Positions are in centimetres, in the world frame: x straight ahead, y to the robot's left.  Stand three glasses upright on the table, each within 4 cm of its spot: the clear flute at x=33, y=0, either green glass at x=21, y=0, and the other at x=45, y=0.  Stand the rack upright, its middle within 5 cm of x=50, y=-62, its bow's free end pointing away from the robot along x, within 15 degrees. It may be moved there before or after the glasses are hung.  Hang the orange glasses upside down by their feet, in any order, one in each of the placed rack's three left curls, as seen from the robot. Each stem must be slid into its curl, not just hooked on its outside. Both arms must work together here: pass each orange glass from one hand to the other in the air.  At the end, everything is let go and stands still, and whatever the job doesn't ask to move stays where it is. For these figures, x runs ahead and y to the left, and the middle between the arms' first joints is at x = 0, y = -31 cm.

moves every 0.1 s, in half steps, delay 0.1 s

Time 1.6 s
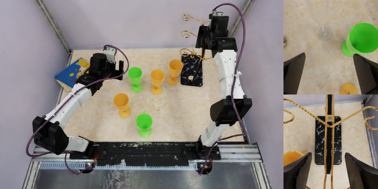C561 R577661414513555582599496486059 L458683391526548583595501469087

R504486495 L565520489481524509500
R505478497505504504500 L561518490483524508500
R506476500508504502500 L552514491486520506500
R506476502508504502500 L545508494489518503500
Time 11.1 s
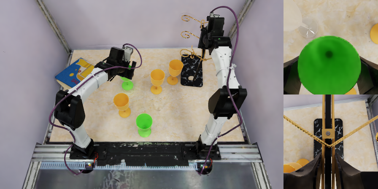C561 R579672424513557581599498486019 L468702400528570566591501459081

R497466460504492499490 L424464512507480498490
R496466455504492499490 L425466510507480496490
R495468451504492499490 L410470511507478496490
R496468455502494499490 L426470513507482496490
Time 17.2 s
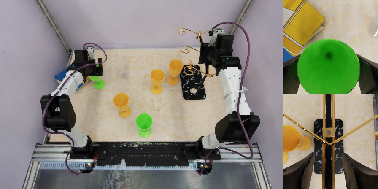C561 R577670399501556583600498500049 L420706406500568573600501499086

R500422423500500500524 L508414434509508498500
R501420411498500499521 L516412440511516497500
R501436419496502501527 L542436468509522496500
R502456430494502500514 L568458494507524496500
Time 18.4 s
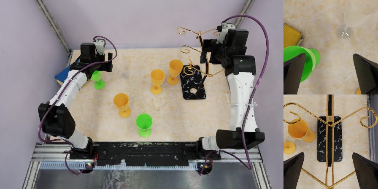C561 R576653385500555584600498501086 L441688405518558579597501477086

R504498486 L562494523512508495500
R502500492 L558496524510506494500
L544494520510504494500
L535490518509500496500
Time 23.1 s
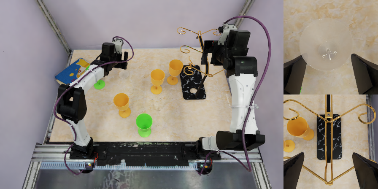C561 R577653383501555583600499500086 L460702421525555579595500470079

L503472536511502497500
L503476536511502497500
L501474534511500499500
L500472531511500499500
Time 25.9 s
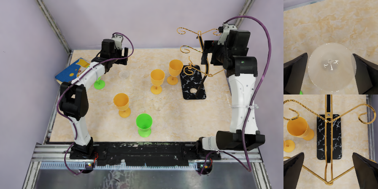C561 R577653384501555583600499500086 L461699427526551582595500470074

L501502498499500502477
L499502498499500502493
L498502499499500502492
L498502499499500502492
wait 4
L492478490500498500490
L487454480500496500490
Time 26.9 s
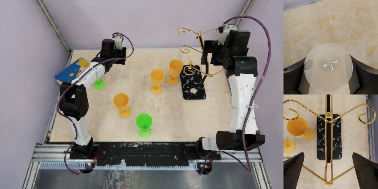C561 R577653384501555583600499500086 L461699427526551582595501470055

L473450455498492499490
L459446431501488498490
L447442413502486499490
L455448430507486496490
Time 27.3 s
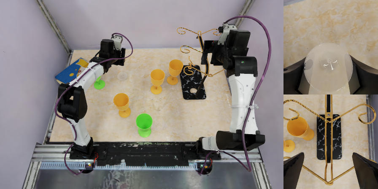C561 R577653384501555583600499500086 L458697422524554581596501470055

L450452439507484496490
L446466440507482496490
L436478424504480495490
L447476442506482493490
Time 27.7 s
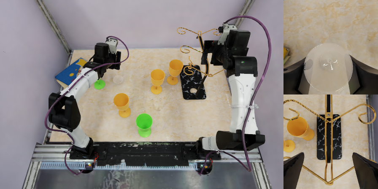C561 R577653384501555583600499500086 L453693412521554582596503474055

L447466444508482492490
L445466443508482492490
L437478427506480493490
L447478442506484493490
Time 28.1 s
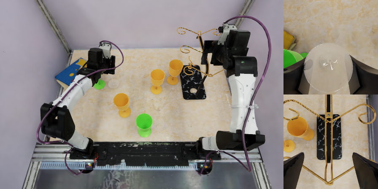C561 R577653384501555583600499500086 L446691403516553583598503479055

L447482444506482493490
L443490443505482495490
L432504430502480494490
L445500443502484494490
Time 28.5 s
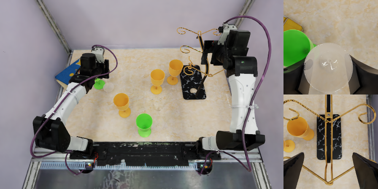C561 R577653384501555583600499500086 L438689394512552584599503484055

L443500449504484495490
L443508449504484495490
L435522441502484494490
L452514454504488495490
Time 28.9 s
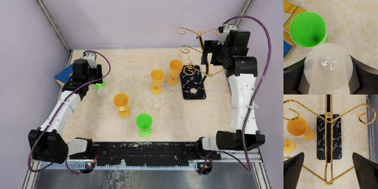C561 R577653384501555583600499500086 L429690386505552585600503492055

L464510463505492495490
L475512470505496495490
L473520470504496495490
L477522477505496495490
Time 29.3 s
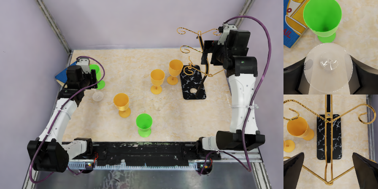C561 R577653384501555583600499500086 L422693380500553585600502498055

L489518487505498495490
L498520493507500498490
L500508500509500496490
L499504504511500497490
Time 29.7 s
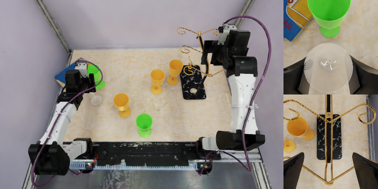C561 R577653384501555583600499500086 L419697377499555584600502500055

L500502506511500497490
L500504506511500497490
L501508504511500497490
L501506504511500497490
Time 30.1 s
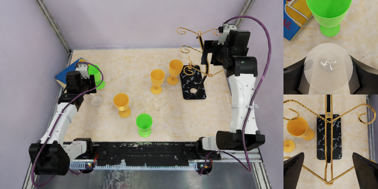C561 R577653384501555583600499500086 L419699377499554584600502500055

L499504502509500496490
L500504500507500496490
L500506500505500497490
L500506500505500497490
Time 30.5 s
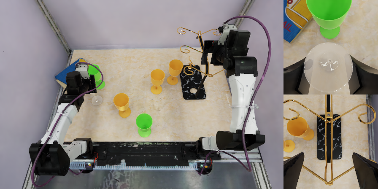C561 R577653384501555583600499500086 L419699378499553585600502500055

L500506500505500497490
L501504498
L501504498
L501504498
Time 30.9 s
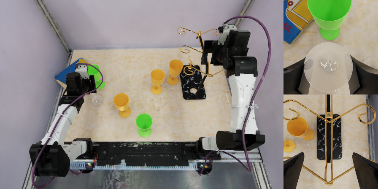C561 R577653384501555583600499500086 L419699378499550586600502500055

L501504498
L501506498
L502506499
L502504499
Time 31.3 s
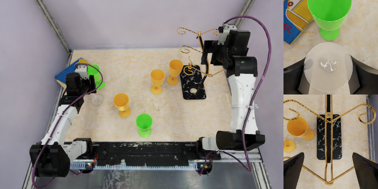C561 R577653384501555583600499500086 L419699378499550587600501500055

L501504496
L501504496
L501504498
L501504498
L501504496
L501504498
L501504498
L501504498
L501504498
L501504498
L501504498
L501504498
L501504498
L501504498498500499523
L501504498498500499523
L501502498498500499519
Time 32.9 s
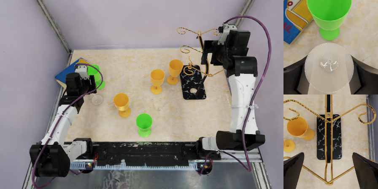C561 R577653384501555583600499500086 L419700378500551586600501500066

L499494504
L498488508
L498488508
L498488508
L497474487506500502505
L499464466506500502505
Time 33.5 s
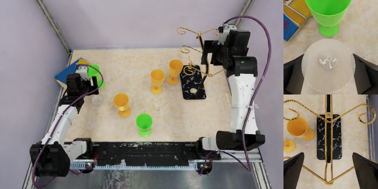C561 R577653384501555583600499500086 L420701377500553585600500499077

L498452446506500502509
L500448434504500501506
L512460425499510502505
L526474420493520502500
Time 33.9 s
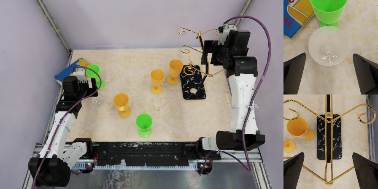C561 R577653384501555583600499500086 L419695370500549587600500499085

L544482417491532504500
L557484414492542506500
L551484433494540507500
L558484433494544507500
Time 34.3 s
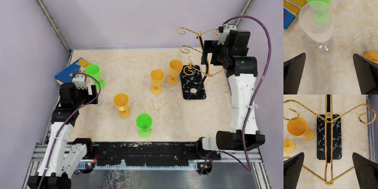C561 R577653384501555583600499500086 L424693359510552585599500489086

L562486434494544509500
L558484441496540507500
L564486439496542507500
L564484441496540507500
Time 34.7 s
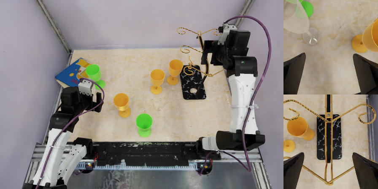C561 R577653384501555583600499500086 L432693350524555580595501470086

L560482446498536508500
L562482448498534508500
L559486452498530508500
L553486457498526508500
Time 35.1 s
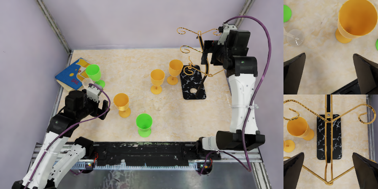C561 R577653384501555583600499500086 L444691341541557571586502449086

L557486458498526506500
L558486462498524506500
L556488468498522506500
L560486469498522506500
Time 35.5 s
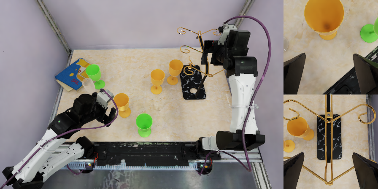C561 R577653384501555583600499500086 L455692333553560560574503433086

L564486472499522504500
L559484475499522502500
L565482474500524500500
L568478477502526499500
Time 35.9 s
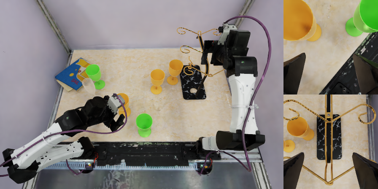C561 R577653384501555583600499500086 L465694327558566548562502422086

L572474478504526495500
L569472482504524493500
L562472486504522493500
L556468486505520491500
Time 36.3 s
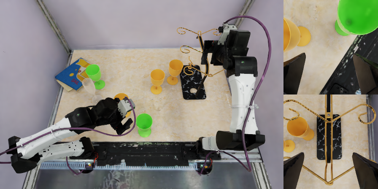C561 R577653384501555583600499500086 L473696323560570539552502415086

L553466488505520489500
L544470489505518491500
L540472490505516491500
L536470491505516491500
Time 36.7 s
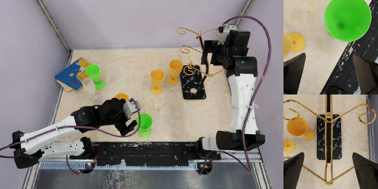C561 R577653384501555583600499500086 L479696321563570533546501411086

L536470491506516491500
L535470493506516491500
L536472491506516491500
L529472493506514491500
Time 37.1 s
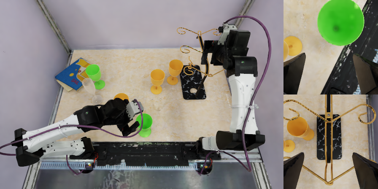C561 R577653384501555583600499500086 L481696320564570530542500409086

L524472496506510491500
L519470497506508491500
L519470499506508491500
L517470498506508491500
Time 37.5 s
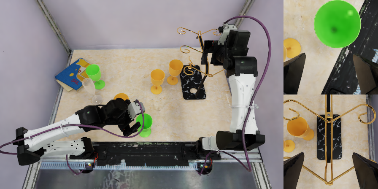C561 R577653384501555583600499500086 L483696319565570528540500409086

L517472498506508491500
L515474500506506493500
L508484500504504495500
L504494501
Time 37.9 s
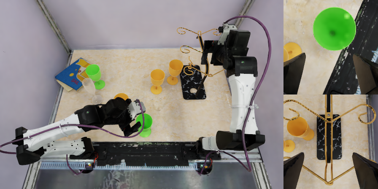C561 R577653384501555583600499500086 L485692319568568528538500407086

hold
hold
L498504499
L498504499
L498504501
L498504499
L498504499
L498504499
L498504499
L498504499
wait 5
L498504501
L498502499
L515520500
L532538498
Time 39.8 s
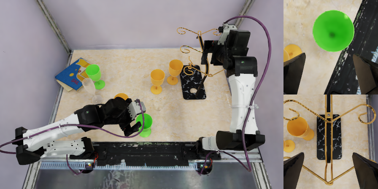C561 R577653384501555583600499500086 L485692319569567528537501407086

L545552504
L551554510
L538532514
L536520518503496497500
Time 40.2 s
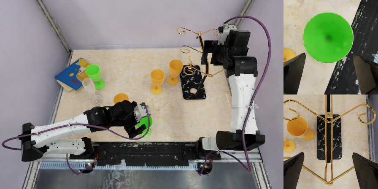C561 R577653384501555583600499500086 L490700318568569525535500406086

L533514515505496495500
L533520515
L525522513
L522518512
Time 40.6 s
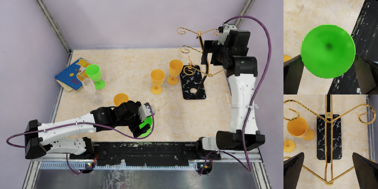C561 R577653384501555583600499500086 L495703320569568526536500407086

L518514511
L518514511
L516518511
L514518510
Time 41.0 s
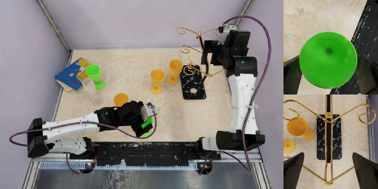C561 R577653384501555583600499500086 L498704321569567527536500407086

L512518508
L509514506
L505510505
L501508504
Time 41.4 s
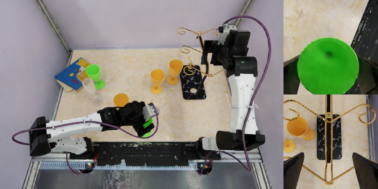C561 R577653384501555583600499500086 L499706322569567527536500407086

L499506504
L499508504
L499508504
L499508504
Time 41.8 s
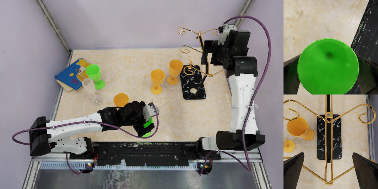C561 R577653384501555583600499500086 L500706322569567527536501407086

L499506502
hold
hold
hold
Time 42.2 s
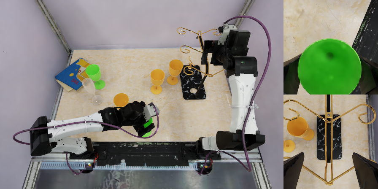C561 R577653384501555583600499500086 L499707322568567528537501407086

hold
L501500498498502499485
L500500500498502499485
L501500498498502499489
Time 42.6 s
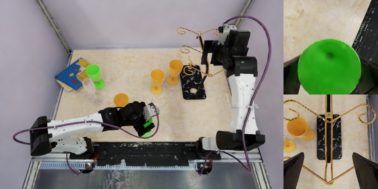C561 R577653384501555583600499500086 L499707322568567528537501407082

L500500500500500500491
L500500500500500500491
L500500500500500500491
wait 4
L489476501500496500490
L481452503500492500490
L451448505500482500490
L425442509500472500490
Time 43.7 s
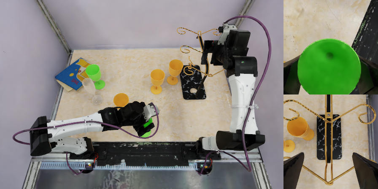C561 R577653384501555583600499500086 L498706322567568528538501407082

L416444512503466497490
L405456515502462499490
L397474520499456502490
L397490520498458506490
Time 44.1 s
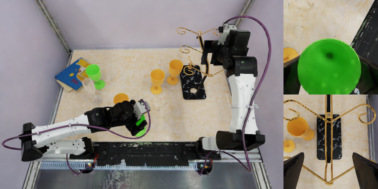C561 R577653384501555583600499500086 L489698322566565537549500413082

L392500522498456508490
L390502524498456508490
L396502525498458508490
L393502527498458508490
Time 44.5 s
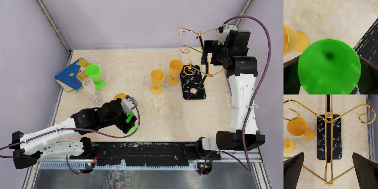C561 R577653384501555583600499500086 L476696325559565548564499423082

L393504529498458508490
L399508528498460508490
L399510528498460508490
L399510528498462508490
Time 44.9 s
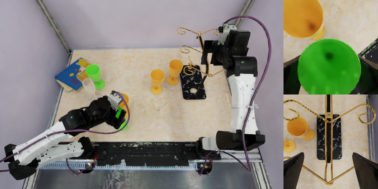C561 R577653384501555583600499500086 L462695330548565559578499438082

L408512527498464508490
L408512525496466507490
L411514521496470507490
L422512518496474507490
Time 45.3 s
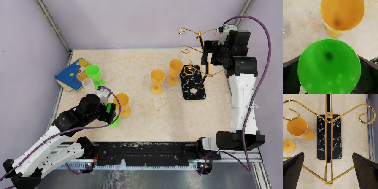C561 R577653384501555583600499500086 L449695337533565568591499458082

L422514518496474505490
L424514519496476505490
L433514517497478503490
L432512521499476504490
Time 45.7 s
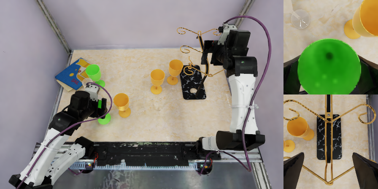C561 R577653384501555583600499500086 L435697342518566573597500477082

L440510523499480502490
L446506525502482501490
L449506528502482501490
L462506525504488501490
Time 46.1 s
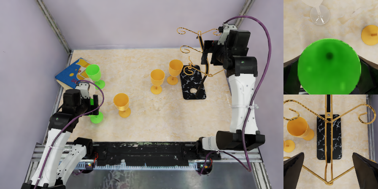C561 R577653384501555583600499500086 L424699345505568574600500494082

L469506521504492501490
L481512518504496501490
L491514512
L495516509
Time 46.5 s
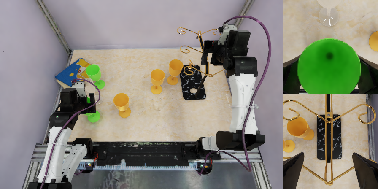C561 R577653384501555583600499500086 L419701347499568573600500501082

L496508507
L498504508506502502490
L500504508506502502490
L500510506
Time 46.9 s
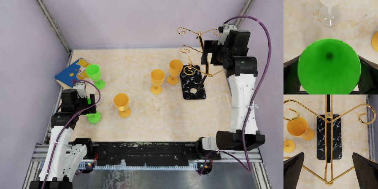C561 R577653384501555583600499500086 L419704347499568573600500501082

L498512506
L498506506
L498498506506502502490
L499498504
